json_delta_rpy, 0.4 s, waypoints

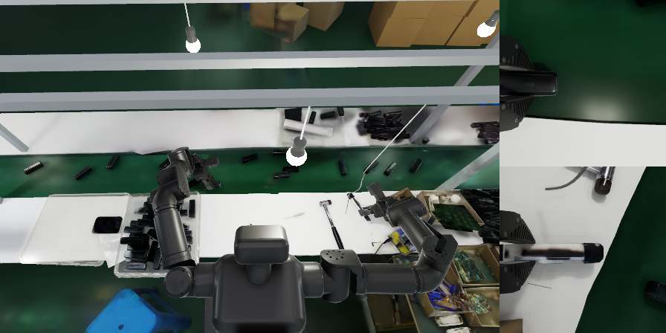R 380 -564 45, 31 15 -94, 44 -90 0, 22. L 562 220 26, 2 -28 -96, -100 -9 1, 31. Camera -140 30 1341, 52 -1 -85, -2 -100 0

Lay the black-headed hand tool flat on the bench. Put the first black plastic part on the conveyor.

{"right": {"position": {"x": 0.0, "y": 0.1, "z": -0.1}, "grip": 0.09}, "left": {"position": {"x": 1.7, "y": -0.9, "z": -5.4}, "rotation": {"roll": -0.1, "pitch": -0.5, "yaw": 0.6}, "grip": 0.51}}
